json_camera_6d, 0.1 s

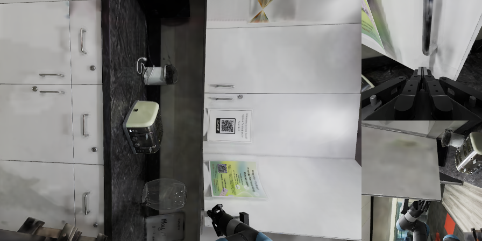R 144 445 694, -38 19 90, -5 97 -23, 1. Camera 394, 100 2 -9
{"arm": {"position": [0.144, 0.445, 0.694], "rotation": [0.924, 0.127, 0.360, -0.045, 0.973, -0.227], "gripper": 0.001}}

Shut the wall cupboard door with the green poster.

{"arm": {"position": [0.146, 0.462, 0.710], "rotation": [0.925, 0.116, 0.362, -0.043, 0.978, -0.204], "gripper": 0.000}}
